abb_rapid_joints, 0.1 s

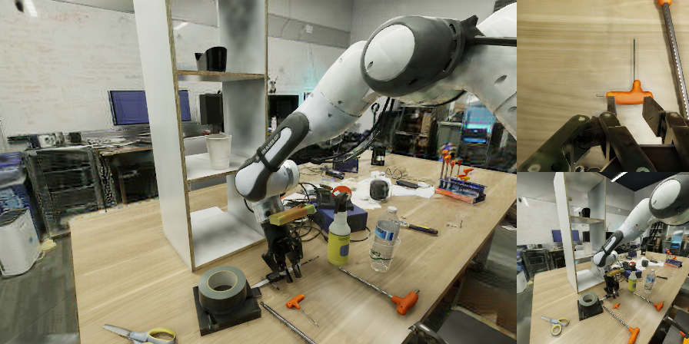R joints -8 44 12 -98 -8 108 3, 503 16 68, -56 -3 -83, -7 100 1, 28. Camera 78 430 551, 78 -55 -29, -57 -82 -1
MoveAbsJ [-8.4,44.1,11.6,-98.1,-7.6,107.7,3.2], vmax, fine, tool0;
g_MoveTo 28.0;

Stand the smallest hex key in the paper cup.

MoveAbsJ [-8.3,38.1,12.5,-110.6,-6.0,115.5,7.0], vmax, fine, tool0;
g_MoveTo 27.7;
